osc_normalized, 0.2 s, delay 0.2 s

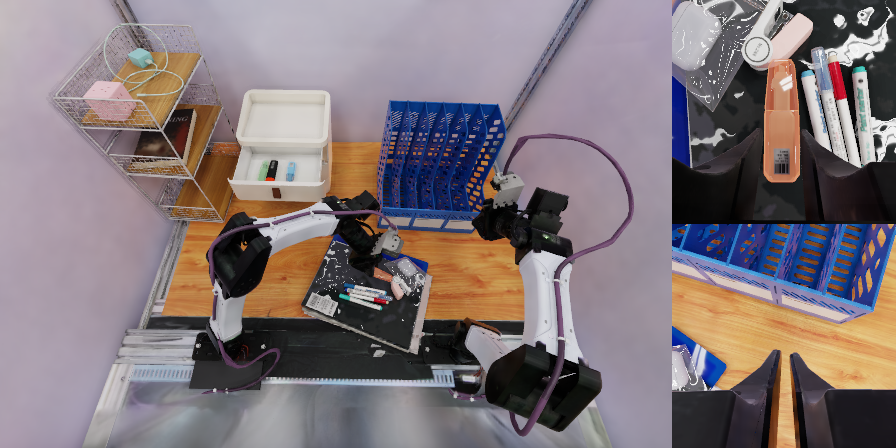R 294 -348 195, 78 21 -58, 26 -97 -1, 8. L 195 -81 90, -41 -63 -66, -90 39 18, 25. Camera -114 11 860, 51 2 -86, 2 -100 -1

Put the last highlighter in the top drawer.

[0.000, 0.000, 0.000, 0.000, 0.000, 0.000, 0.84, 0.213, 0.080, 0.208, 0.031, -0.027, 0.337, 0.99]
